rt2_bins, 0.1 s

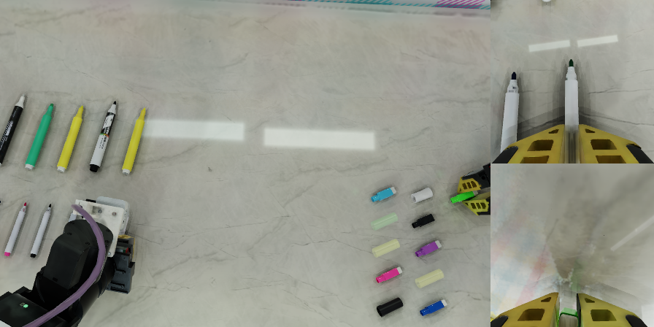R 386 -350 16, 2 48 -87, -88 -41 -25, 11. L 287 206 15, 60 -8 -80, -14 -99 0, 8. Camera 149 3 755, 35 1 -94, 4 -100 0

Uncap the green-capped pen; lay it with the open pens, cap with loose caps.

0 128 128 128 128 128 128 183 128 128 128 128 128 128 192
